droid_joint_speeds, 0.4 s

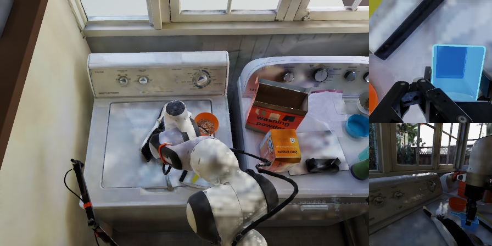R joints 18 23 13 -117 -8 141 3, 514 316 44, 1 1 -100, -56 83 0, 59. Camera 16 155 1239, 46 11 -88, 24 -97 0

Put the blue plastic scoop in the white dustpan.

[-0.03, -0.15, 0.03, 0.03, 0.06, -0.17, -0.04, 0.78]
